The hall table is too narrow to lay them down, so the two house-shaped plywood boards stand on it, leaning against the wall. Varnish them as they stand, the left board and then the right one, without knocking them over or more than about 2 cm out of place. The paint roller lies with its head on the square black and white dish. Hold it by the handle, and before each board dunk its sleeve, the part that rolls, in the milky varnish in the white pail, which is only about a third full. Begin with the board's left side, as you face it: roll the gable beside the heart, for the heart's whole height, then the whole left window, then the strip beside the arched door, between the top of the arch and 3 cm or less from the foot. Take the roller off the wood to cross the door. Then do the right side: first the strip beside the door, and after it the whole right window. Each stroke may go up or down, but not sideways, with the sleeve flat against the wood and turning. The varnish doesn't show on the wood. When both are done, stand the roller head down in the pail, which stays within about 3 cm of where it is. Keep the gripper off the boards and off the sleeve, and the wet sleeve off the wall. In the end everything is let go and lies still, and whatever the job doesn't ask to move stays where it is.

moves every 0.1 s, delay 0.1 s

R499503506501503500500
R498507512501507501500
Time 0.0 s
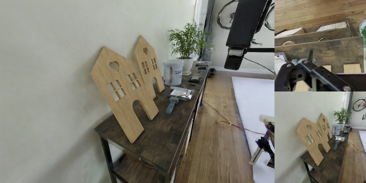C525 R551516311510598516431518430088e659427268

R495517529503516502500
R491526546505525503500
R488535564507533504500
R486542574508539505500
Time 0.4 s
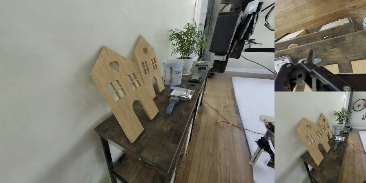C525 R551520318510598516420517443088e655426269

R484546578509542505500
R483547578509543505500
R480546577509543506500
R477544577509543507500
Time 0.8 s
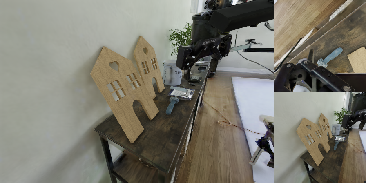C525 R549533340512597521403516482088e640424277

R475543577509542508500
R475543577509542509500
R476539568508537508500
R478534560507532507500
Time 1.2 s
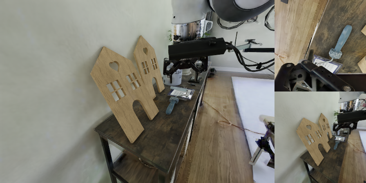C525 R545546362515596525404509525088e627425293

R481525545505524506500
R484516534504517505500
R488507522503510503500
R491501514502505502500
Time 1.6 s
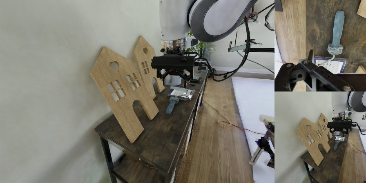C525 R542555374516595525412503548088e619429307

R494498510502503501500
R496497508
R497497507
R498497507
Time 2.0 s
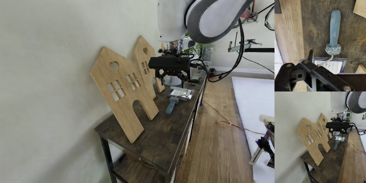C525 R540555375516596525414501550088e618429309

R498498506
R499499504
R501500503
R502500501
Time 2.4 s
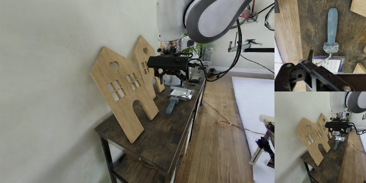C525 R539554377516595526414500551088e618430309

hold
hold
hold
hold
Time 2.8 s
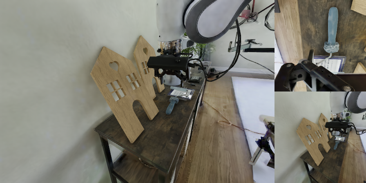C525 R540555377516595526414501551088e618430310

R502504503501500500500
R503508506502500499500
R508522514505500497484
R512535521507500496484
R514551526509500495473
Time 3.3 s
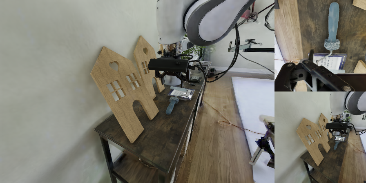C525 R542557380519594530414501551081e617431312

R513563528509500496484
R507566521507499497483
R501565515504499499490
R495555508
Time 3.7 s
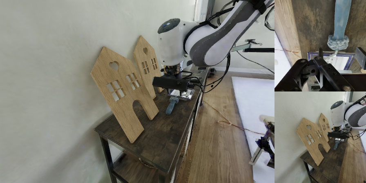C525 R549573388525589539414502552057e611436321

R492545504
R491531502
R491521500
R492512499
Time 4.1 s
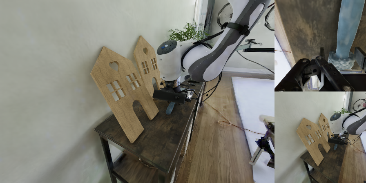C525 R549586390526588540414502552055e606443328

R493506498
R494503498
R494502497
R495502497
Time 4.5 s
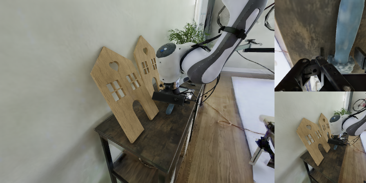C525 R548588391526588540414502552055e605445329

R496502497
R498502497
R500501498
R501501498
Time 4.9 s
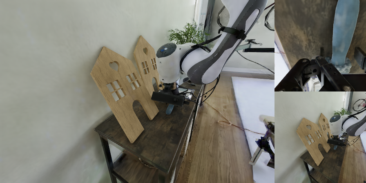C525 R547588390524589540414500551055e604445329

R502500499
R502500499
R502500499
R502500499
R501499499
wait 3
R501499499500500500460
R501499499500500500460
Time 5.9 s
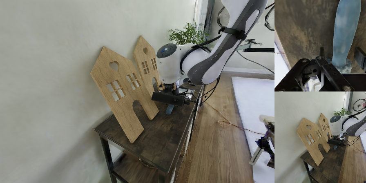C525 R547588390524589540414500551054e604445329

R501499499500500500460
R500498500500500500460
R500498500501500500466
R500498500501500500470
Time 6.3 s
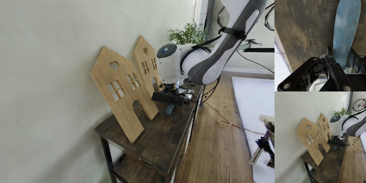C525 R547589390524589540414501551030e604445329

R500498500501500500470
R500498500500500500470
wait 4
R501493501499500500490
R502487501498500501490
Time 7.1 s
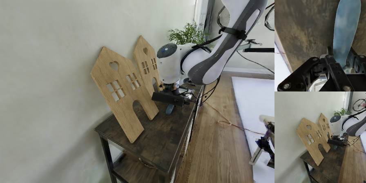C525 R547588390524589540414500551030e605444329

R506471503494500503490
R510456504490500505490
R516438506485495506490
R521425508482490506490
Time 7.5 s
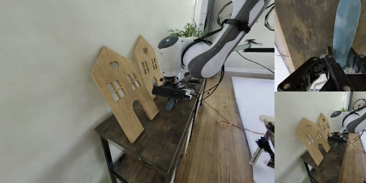C525 R548581391521591535414500552030e609441326

R527426507482479502490
R523446502487480501490
R525455499488474498490
R518474494490480498490
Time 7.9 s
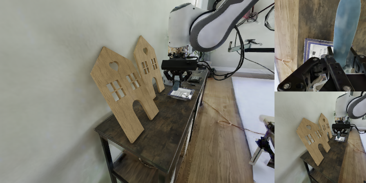C525 R554560395513596524407503537030e620432317

R519476495489473496490
R522474498489466495490
R526470500488459495490
R529465501488456495490
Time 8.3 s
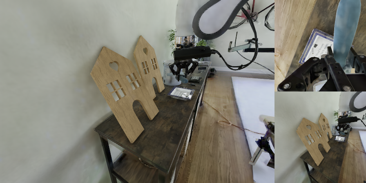C525 R559553395510598519401509509030e625428310

R529463501489454496490
R529462500489454497490
R528463500490453498490
R528464501490453498490
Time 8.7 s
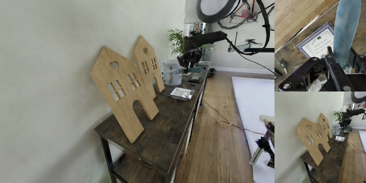C525 R568542397508599513408512464030e629426303

R526464504491452499490
R524464506491452499490
R519463512493452498490
R514462517494452498490
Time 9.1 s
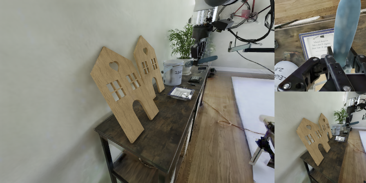C525 R577532398506599509435511425030e632424297

R508462524495452496490
R504462529496453495490
R499462536498453493490
R497464543500453490490
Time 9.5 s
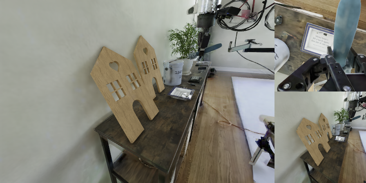C525 R582521403507599510477511403030e633424296

R492466552501454486490
R487469559502455484490
R481471566503456481490
R477473571503457479490
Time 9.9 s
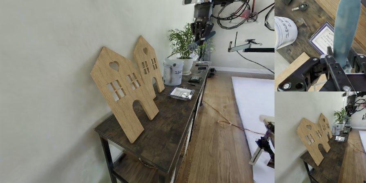C525 R582510415514597520524516404030e632425300

R476474577505459476490
R475474582506461475490
R477476588510465475490
R480478592512467475490
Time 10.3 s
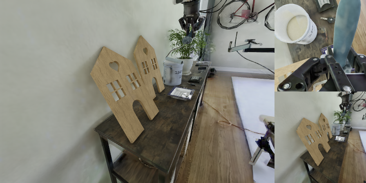C525 R578500434526589537564513424030e628428311

R484481596517471477490
R486484599520474479490
R490488598522478481490
R492490595523481482490
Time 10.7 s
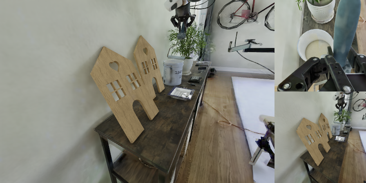C525 R575492459532572562585507448030e624433321

R493492584521485484490
R492494574519488487490
R491497557515492491490
R491498544511495494490
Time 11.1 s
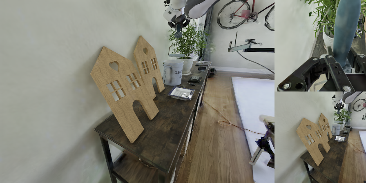C525 R576489480531551580593501464030e621438330

R491499530507497497490
R492500521504499499490
R493501516
R494502513
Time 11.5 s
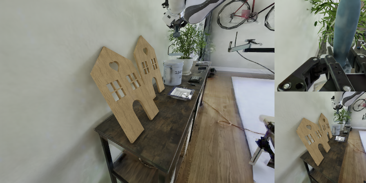C525 R575488486530545584594499467030e620441334

R495503513
R496504512
R497505511
R498504509
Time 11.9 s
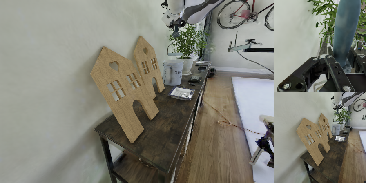C525 R574488488530544585594499467030e619442335

R498501505
R499499502
R500497499
R501498498
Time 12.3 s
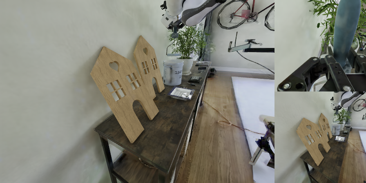C525 R573489490530544585594500467030e618444337

R501499498
R501500497
R501500497
R502500497
R502500497
R502500497
R502500497
R501500497
R501500497
R501500497
R501500497
R501501498
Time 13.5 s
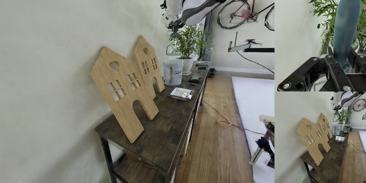C525 R573489490530543585594500467030e618444337

R501501498
hold
hold
hold
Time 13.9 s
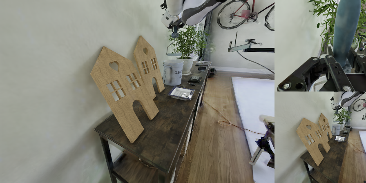C525 R574489489530544585594500467030e618444337

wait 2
R500504501
R499508501
R499521501
R498532502
R497546503
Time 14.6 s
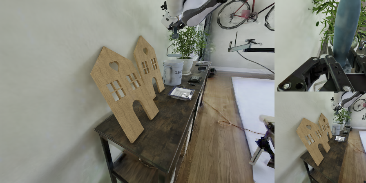C525 R574491489531544585594500466030e618444337

R496555504
R495561504
R495562504
R493561501499498501490
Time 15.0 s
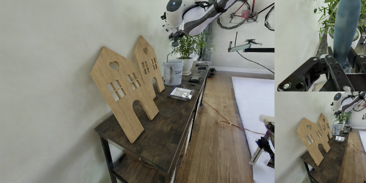C525 R575507488531544584594499466030e617446339

R491559498497498502490
R489556492495499503490
R488554487493499503490
R487551483490499504490
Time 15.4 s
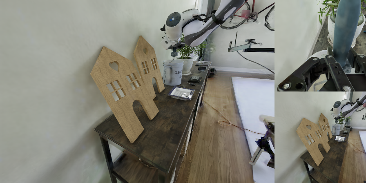C525 R573524485530547583594499466030e615450342

R488552480486499505490
R491542483480500507490
R493531487475499508490
R495519493472498509490
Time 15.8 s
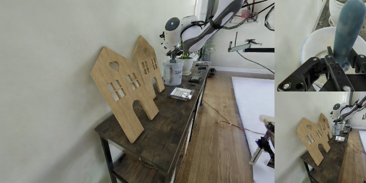C525 R571537479528559576594500465030e615451343

R496511499472498510490
R497507502472498510490
R495507503472498510490
R493508503472497509490
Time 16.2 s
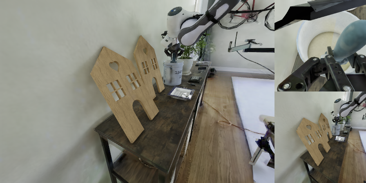C525 R571539476521579557594500465030e619452345

R492510504472497509490
R492511505475497509490
R493511505478497509490
R493511505482498508490
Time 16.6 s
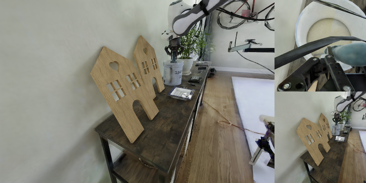C525 R571538475516591538594498465030e621456350

R493511505486498507490
R492510503489498506490
R492510501492498505490
R492510499493498505490
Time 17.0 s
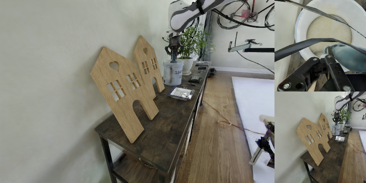C525 R571539477513595530594498465030e621462354

R492509498494498504490
R492509498494498504490
R493507499495498504490
R495505501497498503490
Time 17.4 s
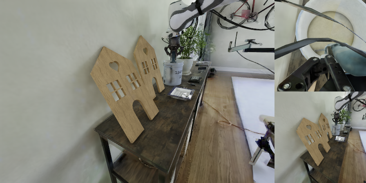C525 R570540476511596526594498466030e621464355

R496502501498499502490
R496500500
R495498499
R495498499
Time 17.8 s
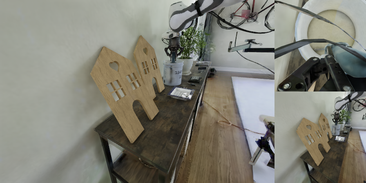C525 R570542477509597524594499467030e621466356

R496497499
R497497500
R498497500
R499497501
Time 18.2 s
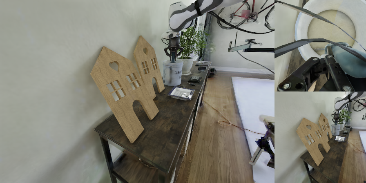C525 R569542476509597523594499467030e621466356

R499497501
R499497501
R499497501
R500498501
R501498501
R501498501
R502498501
R501491502503500499490
R501485503506499498490
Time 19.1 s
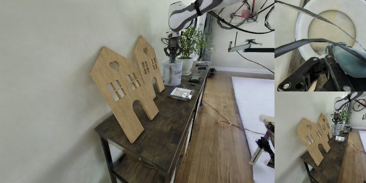C525 R568542476509597523595500467030e621466356

R500467503511497496490
R499451502516496494490
R500432497518497492490
R503420491517498491490
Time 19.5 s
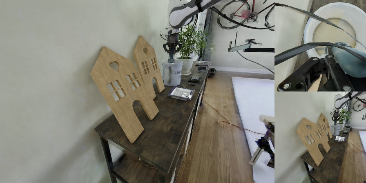C525 R566532478509594533596501470030e621461353

R505414487516499492490
R507413486514500493490
R507417479513503495490
R506421473512506497490
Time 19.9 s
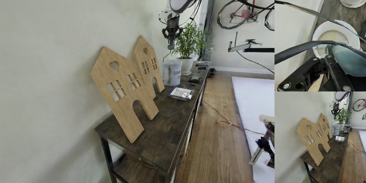C525 R563506475511588546596502473030e621450344

R501436456510512504490
R501450441507518509490
R501469426504522516490
R500482417502525520490
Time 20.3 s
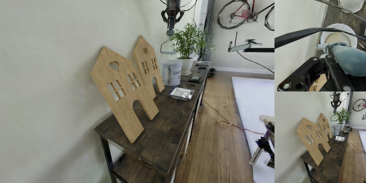C525 R558485464509584553592513464030e622439332

R500491413501526522490
R500497411500527522490
R498500411499527523490
R496502412498528523490
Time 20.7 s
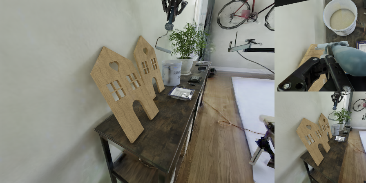C525 R551479440499586551574535443030e626429313

R492503414497528522490
R490503416496528522490
R485504419495528522490
R483505422494528522490
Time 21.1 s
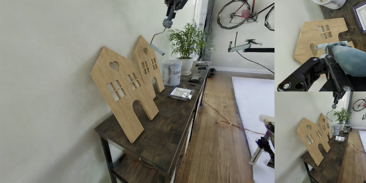C525 R543478413489588546545546424030e630424294

R480506424492528521490
R477507426491527520490
R473507429490527519490
R470506431490527518490
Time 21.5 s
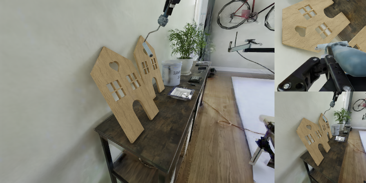C525 R532478388480589540512543411030e633424280

R467506433489527518490
R465506435488527517490
R464506436487527517490
R462506438487526516490
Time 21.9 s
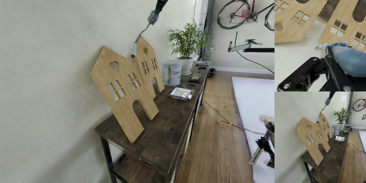C525 R519478365471590534479528406030e635425272

R457508445487525515490
R453510452488523513490
R453514472491517510490
R452517490494512507490
